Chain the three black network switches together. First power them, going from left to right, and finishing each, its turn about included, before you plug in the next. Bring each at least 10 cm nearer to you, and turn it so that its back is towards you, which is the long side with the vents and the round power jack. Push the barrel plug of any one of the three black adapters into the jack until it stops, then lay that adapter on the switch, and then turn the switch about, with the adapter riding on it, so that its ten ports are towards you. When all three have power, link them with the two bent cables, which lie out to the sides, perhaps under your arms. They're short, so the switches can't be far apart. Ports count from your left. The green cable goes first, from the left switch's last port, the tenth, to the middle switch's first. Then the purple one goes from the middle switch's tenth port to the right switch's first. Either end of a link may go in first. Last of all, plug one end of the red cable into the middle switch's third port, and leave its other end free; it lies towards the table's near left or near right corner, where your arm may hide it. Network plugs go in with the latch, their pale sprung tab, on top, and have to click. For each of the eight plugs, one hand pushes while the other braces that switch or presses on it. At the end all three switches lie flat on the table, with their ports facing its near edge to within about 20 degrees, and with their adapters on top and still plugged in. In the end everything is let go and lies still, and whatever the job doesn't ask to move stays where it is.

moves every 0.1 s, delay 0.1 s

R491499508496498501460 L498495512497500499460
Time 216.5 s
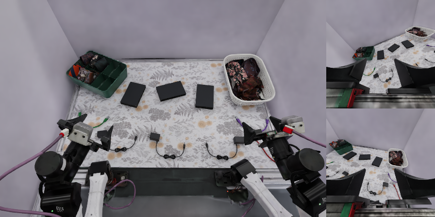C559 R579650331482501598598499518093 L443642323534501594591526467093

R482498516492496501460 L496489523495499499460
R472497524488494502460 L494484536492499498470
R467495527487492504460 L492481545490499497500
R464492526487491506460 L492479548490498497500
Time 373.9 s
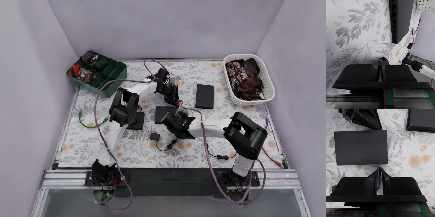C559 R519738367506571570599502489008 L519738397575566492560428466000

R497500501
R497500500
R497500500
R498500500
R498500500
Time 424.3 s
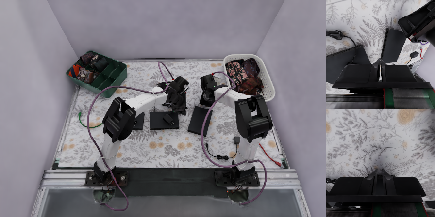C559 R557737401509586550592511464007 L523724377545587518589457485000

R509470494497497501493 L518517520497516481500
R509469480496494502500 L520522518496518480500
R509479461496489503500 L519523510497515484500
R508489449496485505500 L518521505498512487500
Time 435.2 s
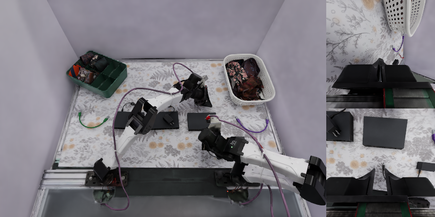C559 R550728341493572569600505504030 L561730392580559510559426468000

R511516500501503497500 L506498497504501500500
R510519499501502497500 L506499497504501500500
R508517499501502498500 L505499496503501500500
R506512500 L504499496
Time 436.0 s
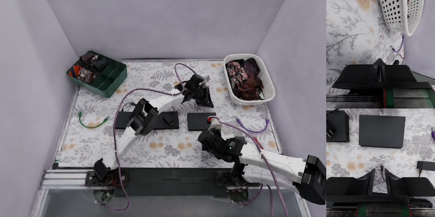C559 R551731341495572569600504502030 L563730391580559511558427465000

R506507499 L498500501
R504504500 L498500501
R501502500 L498500501
hold
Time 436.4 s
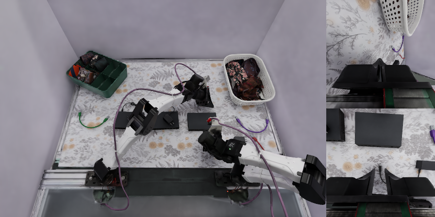C559 R553733341498572570600502501030 L563730391580559511558427465000

hold
hold
hold
R500508499 L500506499
R500514499 L500511498
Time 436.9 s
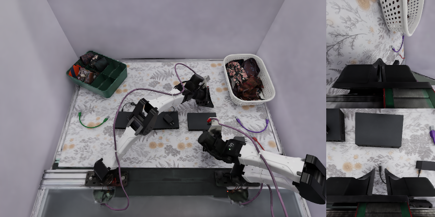C559 R553733341497571570600502502030 L563730391580559511558427465000

R500517498 L500514498
R498514500 L500515497
R496509502 L500513498
R496508503501500503500 L501513497
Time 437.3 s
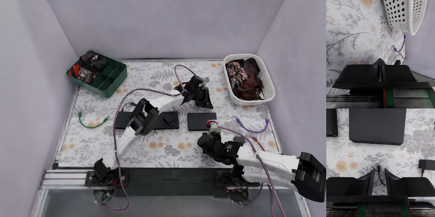C559 R554739340499572569600500502030 L563733391580559511559427465000

R497506502 L501510498
R497503502 L501509497
R498501501 L502508496
L502508495
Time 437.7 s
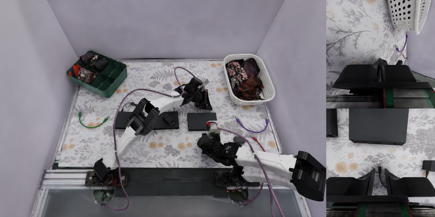C559 R553740341497571570600502502030 L562737390580559510559427465000

L503503496
L504499497
L504497497
L504497497
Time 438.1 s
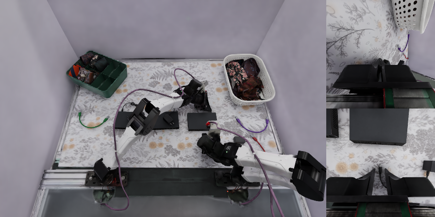C559 R553740341497571570600502502030 L562738390580559511559427465000

L503498496
L503497497
L503497497
L503496498
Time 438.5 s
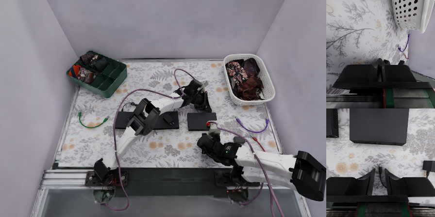C559 R553740341497571570600502502030 L562739389580559511559427465000

L502496499
L501496500
L500496501
L499496501
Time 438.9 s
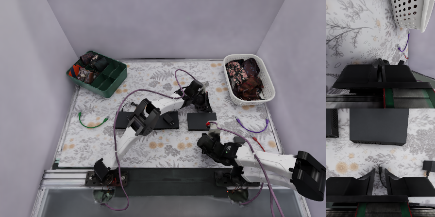C559 R553740341497571570600502502030 L563739389580559510559427465000

L499496501
L500496501
L499496501
L499496501
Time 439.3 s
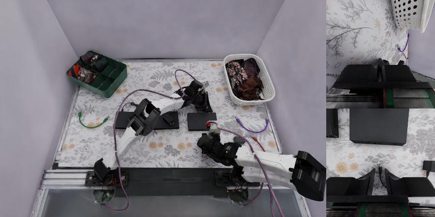C559 R553740341497571570600502502030 L563738389580559511559427465000

L499497501
L499497501
L499497501
L499497501
L499498501
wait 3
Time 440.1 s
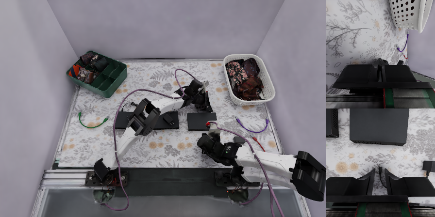C559 R553740341497571570600502502030 L563738389580559511558427465000

hold
R500500500499501500470
R500500500499501500470
R500500500499501500480
R500500499499500500492
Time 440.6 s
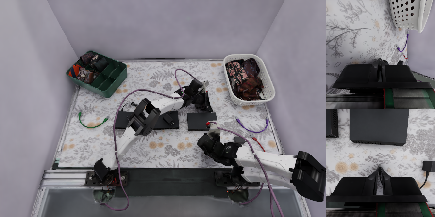C559 R553740341497571570600502502008 L563738389580559511558427465000

R500500499500500500492
R500500500500500500492
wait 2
R502490502 L501501497
R505481504 L501501495
R515483513500503500492 L501501495
R521485521502504499492 L501499497
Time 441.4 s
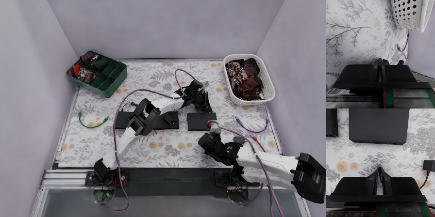C559 R554739341496573568600504501008 L562739388580560510559427466000

R522488527503504498492 L502498498
R517490524504501498492 L503498499
R509492523504498498492 L503498499
R504493522505497499492 L503498499
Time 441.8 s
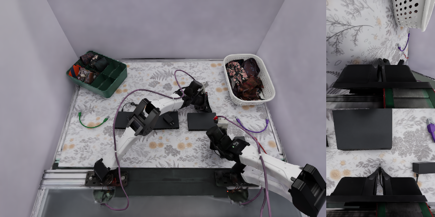C559 R562739346502574567600503494008 L562739388580560510559427466000

R501493522505497499492 L503498499
R500494520505498499492 L503498499
R499494519505498499492 L502498500
R498493519506499499492 L501498501
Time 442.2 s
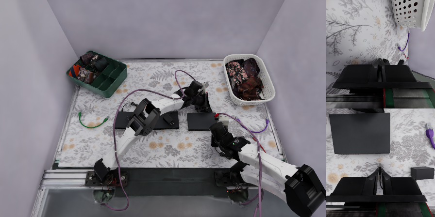C559 R563740349501575566600503495008 L563739388580559511559427465000

R498492519506499499492 L500498501
R499492520506500499492
R499492516505500499492
R500492513505500499492
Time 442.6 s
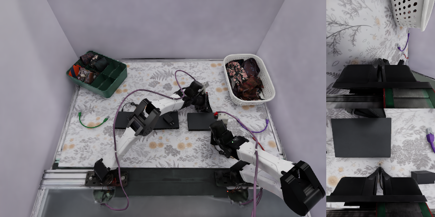C559 R563740352500574568600504496008 L563739388580559511559427465000

R500492510504500499492
R500493509504500499492
R500493509504501499492
R500493508504501498492
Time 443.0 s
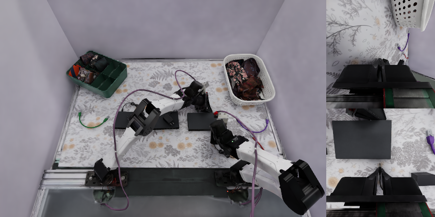C559 R562740353499574568600504497008 L563738388580559511559427465000

R500493508504501499492
R501493507503501498492
R502493507503501499492
R501493506503501499492
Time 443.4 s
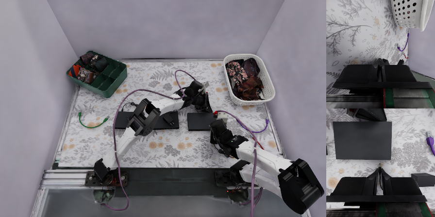C559 R562740353500573568600503497008 L563738388580559511559427465000

R500493505
R500493505
R499494504
R498496502
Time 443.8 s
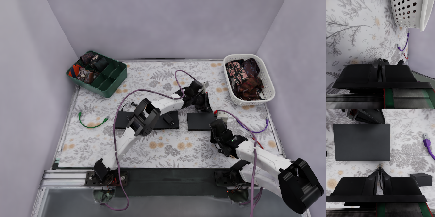C559 R563739355501572570600502496008 L563738388580559511559427465000

R499498501
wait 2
R499500501
R500499503
R500499505
R500499507
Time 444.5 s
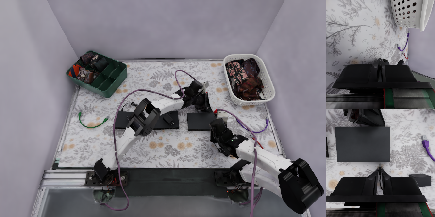C559 R563738355501571570600502496009 L563738388580559511559427465000

R499500506
R498502505
R497502504
R497501504
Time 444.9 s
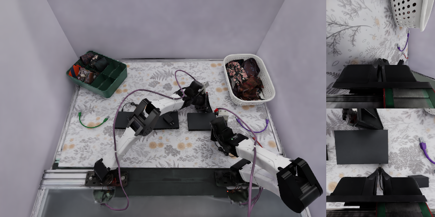C559 R564738357503571570600501495009 L563738388580559511559427465000

R496500503
R496500503
R496500503
R496500503
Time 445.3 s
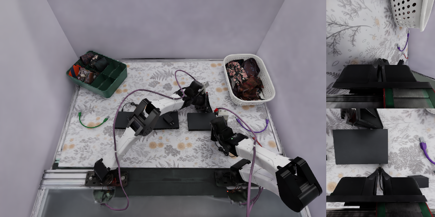C559 R564738357503572570600501495009 L563738388580559511559427465000

R496499503
R496499503
R496498503
R497498503
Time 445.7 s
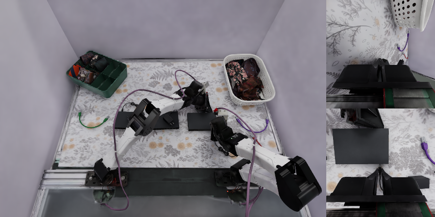C559 R564739357502572569600501496009 L563738388580559511559427465000

R497497503
R498497503
R498498502
R499498502
R499498502
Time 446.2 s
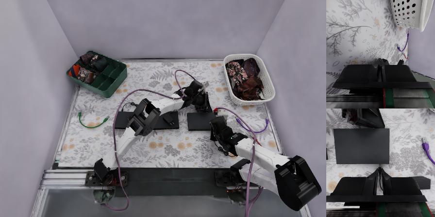C559 R563738357501572569600502497009 L563738388580559511559427465000

R499498502
R499498501
R499498501
R500498501
hold
R500498501
R500498501
R500498501
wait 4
R500499502
R500498504
R500499504
R501500503 L500501498
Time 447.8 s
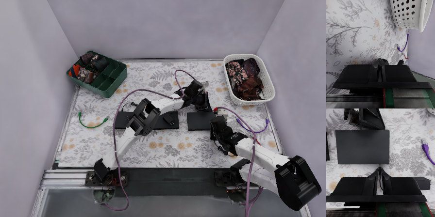C559 R563737358500571571600503496009 L563738388580559511559427465000

R502503500 L500501498
R502503500 L500501498
R502503500 L500501498
R501503500 L500501498
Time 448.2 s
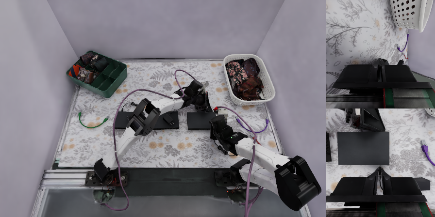C559 R563737358500571570600504496008 L563738388580559511559427465000

R501503500 L500501498
R501502500 L500501498
hold
L500501498
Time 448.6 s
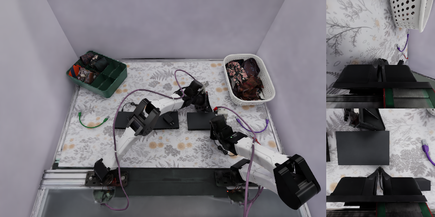C559 R563738358500572570600503496008 L563738388580559511559427465000

hold
hold
hold
L500501499
hold
L500501499
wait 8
R498492510505501502492 L500502498499501500500
R495484521510503504492 L500503497498502500500
R494478528514504505492 L502505484495505501500
R493472535518504506492 L504508472491508502500
R494472531517504505492 L504509466490510502500
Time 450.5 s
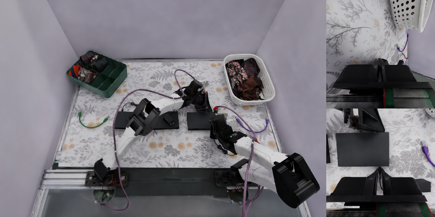C559 R563738360501571571600503496008 L562738388580559511558427465000

R495471529516504505492 L505510462489511502500
R495471527515504505492 L505511461489511502500
R495471527515504505492 L505511462489510502500
R495471528515504505492 L505511462490511502500
R495471527515504505492 L505510462490511502500
R495471527515504505492 L505511462490510502500
R495471527515504505492 L505510462490510502500
R495471527515504505492 L505511462490511502500
R495471527516504505492 L505511462489511502500
R495475525513503504492 L503508476493507501500
R495479522512502504492 L502506486496504501500
R495480521511502504492 L502505490497504500500
R496485515508501503492 L501505492498503501500
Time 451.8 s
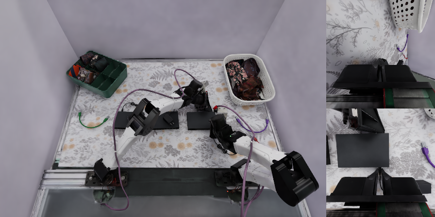C559 R563738361501570571600503496008 L562737389580559511558427465000

R497489510505501502492 L501505494498502501500
R498492506503500501492 L501505496
R499494504502500501492 L501504497499501500500
R499496501500500500492 L500504498
R499498499499499500492 L500504500
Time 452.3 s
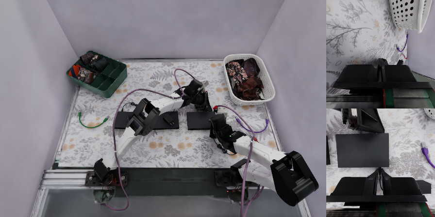C559 R563738361501570571600503496008 L562737389580559511558427465000

R500499497 L500504501500501500500
R500500497 L500504504
R500500497499499500492 L500504506
R500500497 L500504508
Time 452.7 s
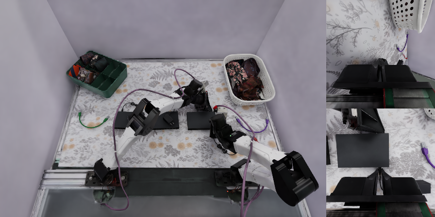C559 R563738361501571571600503496008 L562737389580559511558427465000

R500500497 L500506508
R500500497 L499510509
R499500497 L498514510
R500501497 L498515510
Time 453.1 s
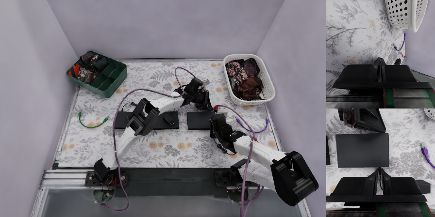C559 R563738361501571571600503496008 L563734388581558509557426465000

R500500497 L498515510
R500501497 L498515510
R499501497 L497516509
R499503497 L497513507
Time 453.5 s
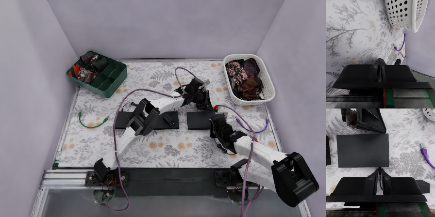C559 R563737361500570571600503496008 L564736389581558509557426465000

R500503497 L498507505
R500502498 L498502504
R500502498 L499499504
R500502498 L499499503
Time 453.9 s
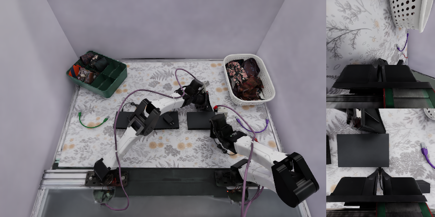C559 R563737361500570571600503496008 L563738389581559509557426464000

R500502498 L499499503
R500502498 L499499503
R500502498 L499499503
R501502498 L499499503
R501502499 L499499502
R501502499 L500499502
R500502499
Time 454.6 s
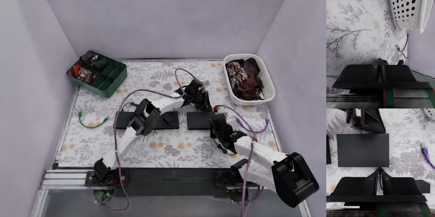C559 R563737360500571571600503496008 L563738390580559510558427464000

R500502499
R501501499
R501502499
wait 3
R500501500500500500540 L495496502
R500500500500500500540 L491494504
R500500500500500500540 L483487507
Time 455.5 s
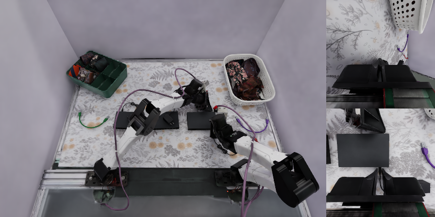C559 R563737360500571571600503496045 L563738390580559510558427465000

R500500500500500500511 L477481509
R502496492496506504507 L477469506
R505492483492512509500 L480456502
R507490477490516511500 L475450492499501502500
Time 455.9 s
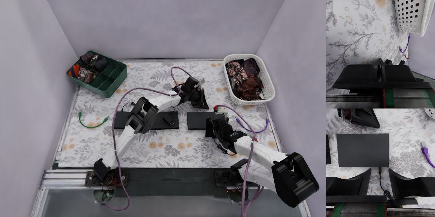C559 R563736360501572570600505494055 L556738395579560512560427467000

R508491473488517512500 L470448481498500504500
R510499471486516510500 L468451476498500505500
R511503471485516508500 L463460475497498507500
R511504471485515508500 L458469477497496508500
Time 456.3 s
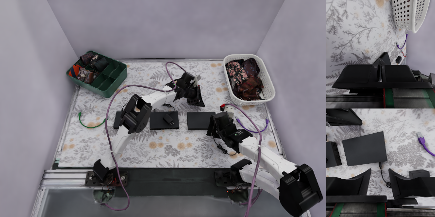C559 R564732355502576565596516478055 L549726391577563511563429469000

R510501472486515508500 L452479476496495510500
R508501477489512506500 L461485481497496509500
R509501478489513506500 L462483482498495508500
R510501478489513506500 L461482480498495508500
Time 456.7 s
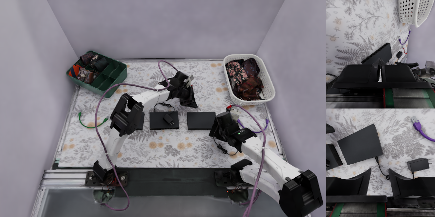C559 R566731350504581558592520466055 L538723387571569513570433475000

R512499477488515507500 L453483474497494510500
R510499481490512505500 L462481480498496508500
R510500480490512505500 L462480482499495507500
R511501479489513505500 L460482480498495508500
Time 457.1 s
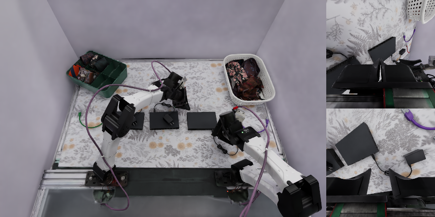C559 R569730346507585553586522454055 L528719382565574515575438480000

R513500478489515506500 L451488473496494511500
R510500481491512505500 L460488478497495509500
R511500482491512505500 L459486478498495509500
R512501481490513505500 L458488477498495509500
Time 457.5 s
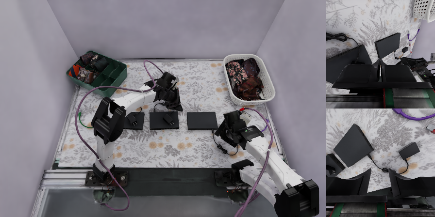C559 R572729343509588547578523442055 L517716378559579517581443485000

R515500481489515505500 L451491472496494511500
R511501483490511504500 L459491476496495509500
R511501482490511504500 L458490477497494509500
R512502482490512504500 L457491476497494510500
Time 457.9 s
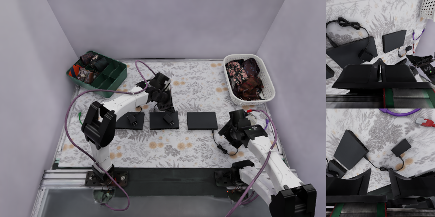C559 R576728341511590541569523431055 L506713374552583520585448491000

R515501482489515505500 L450493471496493511500
R511502483490512504500 L458493475496494510500
R514502482488514504500 L471495481497497507500
R517502480487517505500 L483499485497499505500
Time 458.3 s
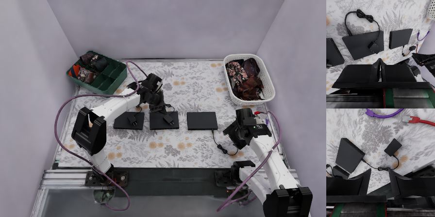C559 R580727338513593535559521422055 L496710370545586522589454497000

R522502481486523505500 L489504486497500504500
R523502482486525505500 L490504487497500503500
R519505486486525505500 L491503488497500503500
R517507490486525504500 L492501489497500503500
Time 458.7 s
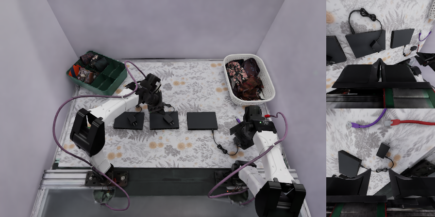C559 R588727336517596524537516409055 L495711369544587521590456497000

R514509496487525504500 L493499490
R512509499488523502500 L495498493
R511508499490521501500 L497499495
R510507499492518499500 L499500498
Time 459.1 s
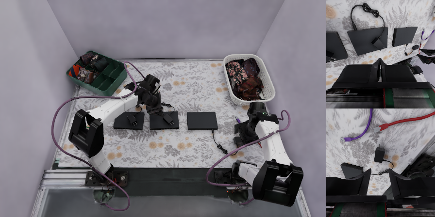C559 R591729338517598511517508402055 L493710366542588520590457498000

R509506498493515498500
R508505498493513497500 L501502501
R508505499493513497500 L502501501
R508505499494512497500 L502501501
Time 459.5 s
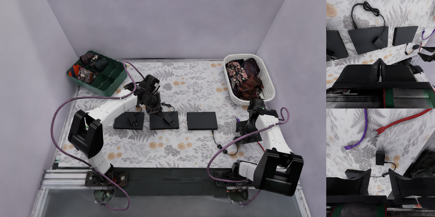C559 R592730339518598505505505400055 L493711366542589519591458498000

R508506498494512497500 L502501501
R506505495495509498500 L501501501
R505503494495506498500 L501501501
R504502493496504498500 L501501501
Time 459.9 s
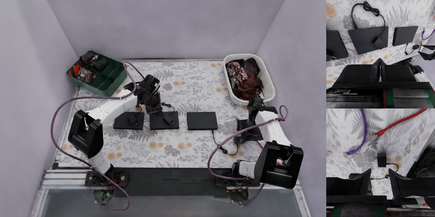C559 R593731341519598502497503400055 L493711366542589519591458498000

R504502492496503498500 L501501501
R503502491495502498500
R503503490495502498500
R503502490495501499500
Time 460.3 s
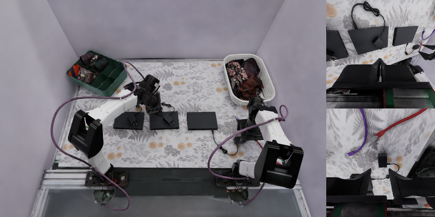C559 R594731341520598502496503400055 L493711366542589519591458498000

R501502491496501499500
R500501492497501500500
R500501494
R499501495
